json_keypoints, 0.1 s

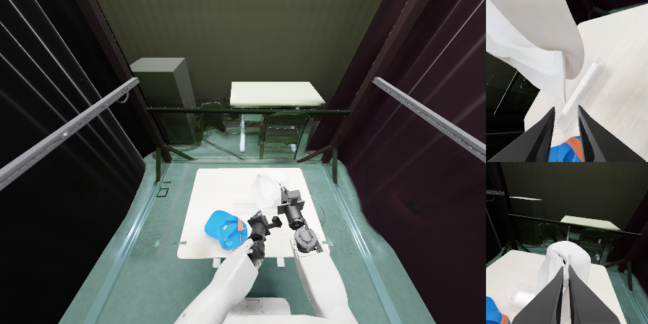R 516 -118 347, 99 14 -9, 15 -98 10, 7. L 484 -39 167, 86 -25 -44, -50 -52 -69, 33. Base. Camera 158 59 913, 68 -1 -74, -1 -100 0
{"right": {"points": [397.2, -134.5, 357.3, 513.5, -104.2, 345.2, 517.6, -131.2, 347.9]}, "left": {"points": [380.6, -9.2, 220.1, 470.8, -52.8, 148.9, 497.4, -25.5, 185.5]}, "base": [0.0, 0.0, 0.000]}

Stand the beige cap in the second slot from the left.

{"right": {"points": [397.2, -134.5, 357.4, 514.1, -107.9, 345.5, 517.0, -127.6, 347.5]}, "left": {"points": [399.3, -26.3, 213.6, 489.7, -69.3, 142.8, 515.6, -42.9, 178.2]}, "base": [-0.1, -0.1, 0.000]}
